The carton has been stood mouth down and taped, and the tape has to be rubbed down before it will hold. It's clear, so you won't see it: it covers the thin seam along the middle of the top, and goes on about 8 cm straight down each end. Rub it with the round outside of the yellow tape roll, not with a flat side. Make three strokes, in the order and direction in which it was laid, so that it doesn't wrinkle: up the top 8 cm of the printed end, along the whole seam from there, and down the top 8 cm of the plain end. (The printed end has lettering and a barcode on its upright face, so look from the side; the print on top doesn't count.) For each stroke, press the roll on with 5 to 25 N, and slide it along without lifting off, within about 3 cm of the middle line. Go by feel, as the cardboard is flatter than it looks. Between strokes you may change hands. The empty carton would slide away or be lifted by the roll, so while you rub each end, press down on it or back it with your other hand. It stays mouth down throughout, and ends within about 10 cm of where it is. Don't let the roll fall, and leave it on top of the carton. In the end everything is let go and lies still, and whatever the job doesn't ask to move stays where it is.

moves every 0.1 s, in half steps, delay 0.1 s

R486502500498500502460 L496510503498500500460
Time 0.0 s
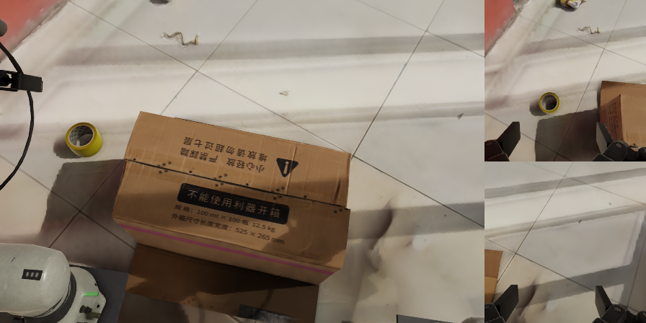C567 R644665329508587549599498486088e606622181 L390667364507587548599499487089e389621213

R474506500496500503460 L495520507496500501460
R447510501493500505460 L488540514494502501461
R433514499489500508460 L485550519494502501470
R441512500491500508460 L487546516494500501480
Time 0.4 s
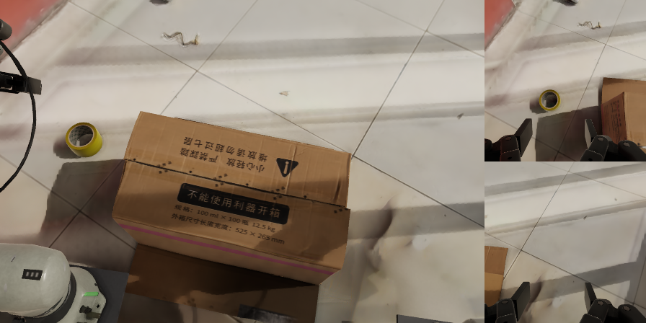C567 R636667329506588546599501486062e607621181 L389673365507589545599499486060e389618216

R443510501491500508460 L487546516494500503490
R437512500491500508460 L483552519492502503500
R425514500489498510462 L480566524490502502500
R450508502493500507471 L487546518
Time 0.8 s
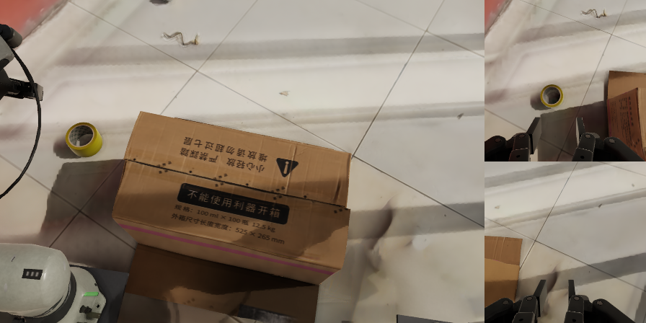C567 R623670329501591540599505486024e609620183 L386684368506591540599500486045e389612223

R451510500491500508481 L487544518494502501500
R439512500489500506490 L485552517492502501500
R423514501489498508500 L480570524490502502500
R450508502493500505500 L488548522
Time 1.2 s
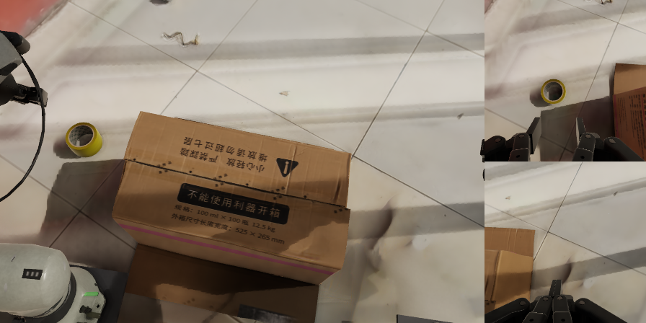C567 R611672329495594534599510487000e611617186 L383695372506594535599499485045e388605233

R451510500493500507500 L489542518494502501500
R439512498491500508500 L485552517492502501500
R423516501489500510500 L482570525490502504500
R449510500491500506500 L490548522494502503500
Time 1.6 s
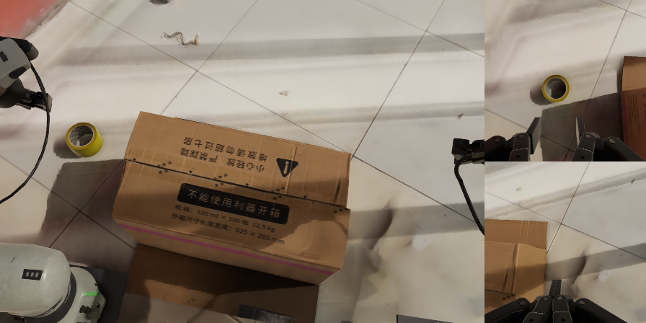C567 R599675328490595529598514486000e613614189 L380706375505595529599500484045e387599246

R452508502491500506500 L489544516494500501500
R439510500491500508500 L483550517492500501500
R421514501489498510500 L480572526490502502500
R448512503493500507500 L490550524494502501500
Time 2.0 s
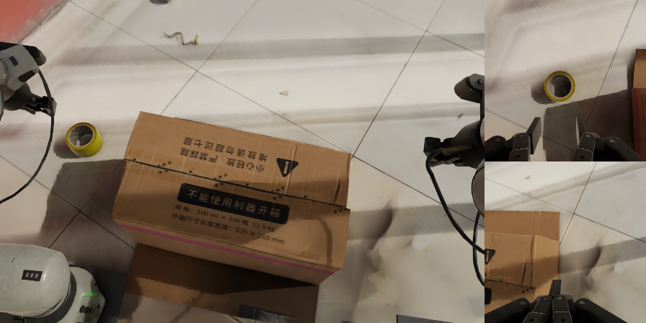C567 R587677328485596522597518486000e615609194 L377718378504597524599500483045e387595261

R452510502493500505500 L489544518494502499500
R439512500491500508500 L485550517492502501500
R423514499489500510500 L482570523490502502500
R448510505493500507500 L490552524494502501500
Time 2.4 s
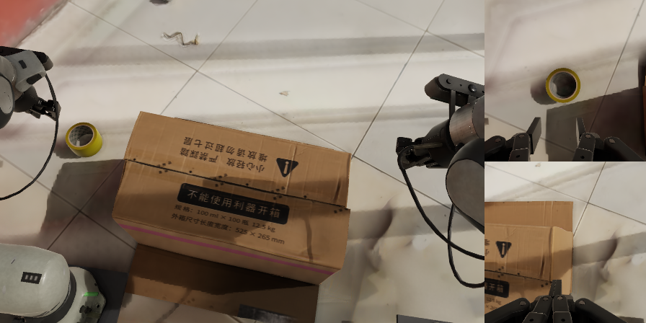C567 R575680328480597516596523485000e615606200 L374729382503598518598500482045e387594276

R452510502493500505500 L489544518494502499500
R439510500491500508500 L485550517492500501500
R423514501489498508500 L482570523488500502500
R448510505493500505500 L490552524492502503500
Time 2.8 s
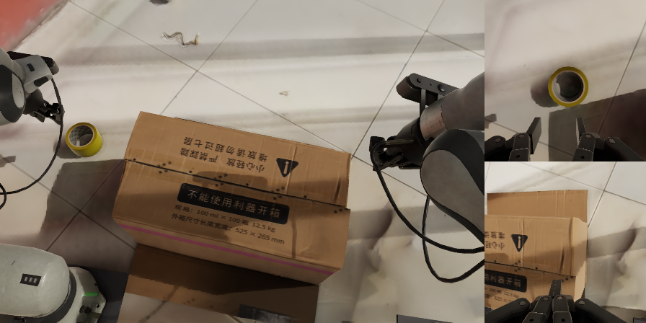C567 R563682328475596510595526484000e615602207 L371740385502599512598500482045e389597292

R450510502493500505500 L489542520494502501500
R439510500491500508500 L485546517494502501500
R423516501489500510500 L481568521490502502500
R448512505493500507500 L490552522494500501500
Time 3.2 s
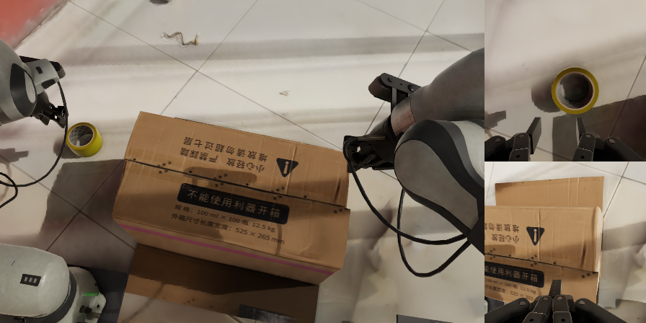C567 R551684328470595504594530482000e614599215 L368751388501600506598500480045e391601306

R449510500493500507500 L495534517496500499500
R439510498491500508500 L491528510496502499500
R421516501489498508500 L486542513494502501500
R448512505493500505500 L492534515
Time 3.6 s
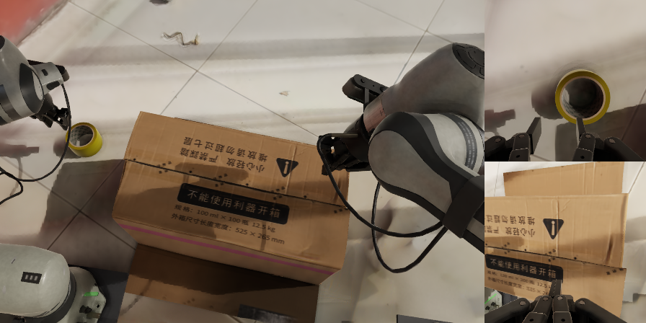C567 R539687328465594498592534481000e613596223 L366759391501600502598500480045e391606316

R450508502493500507500 L498518511498500500500
R441508498491500510500 L497510505
R425516500489500510500 L497514505496500501500
R448514505491500506500 L497514505
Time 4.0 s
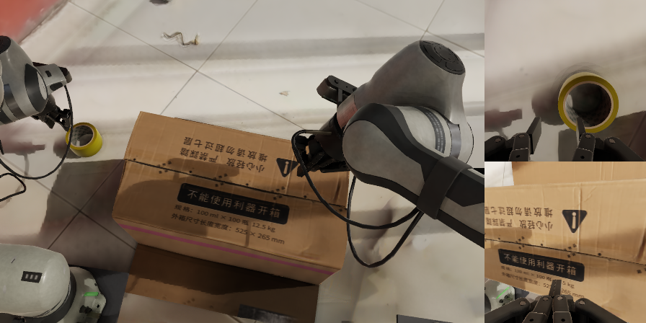C567 R527689328460591492590538479000e611595232 L365764393500600501598500480045e391610321

R458506503495500505500 L501506504
R459502499495500505500
R459508499495500505500
R468508501494500503500
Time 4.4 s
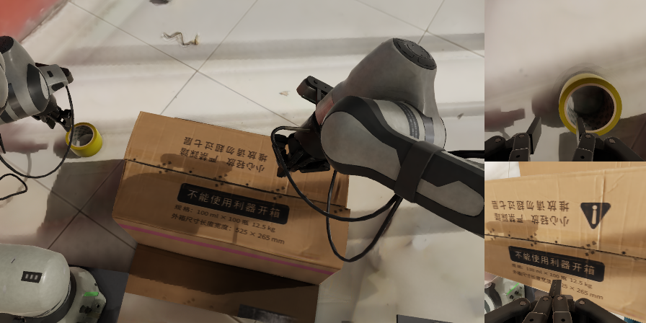C567 R518691328457589488589540477000e608594239 L364765393500600500598500479045e391611323

R476504502
R480502499496500503500
R482504499
R484504503
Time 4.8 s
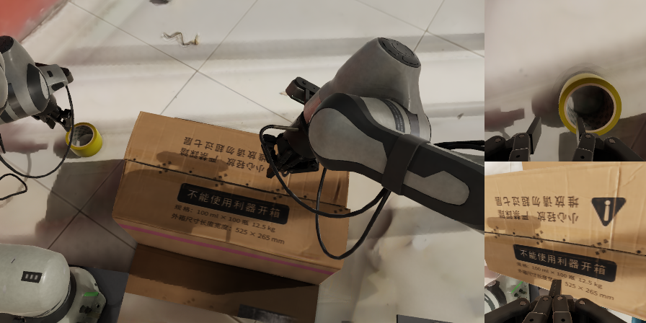C567 R513692328455588486588541476000e607595243 L365765393500600500598500480045e391611323

R482502501498500502500
R484504499
R486504500498500502500
R492502501
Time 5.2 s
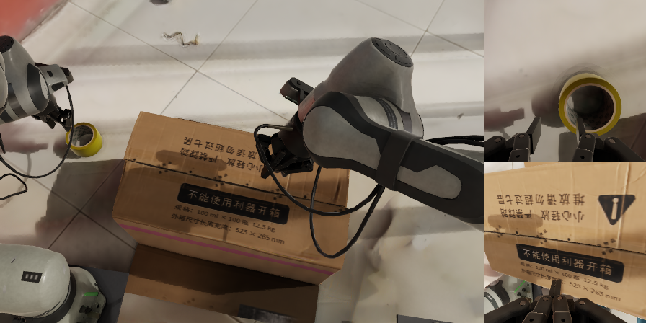C567 R510693328454588485588541476000e606595246 L365765393500600500598500480045e391611323

hold
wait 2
L500508500
L500518500
L502540502
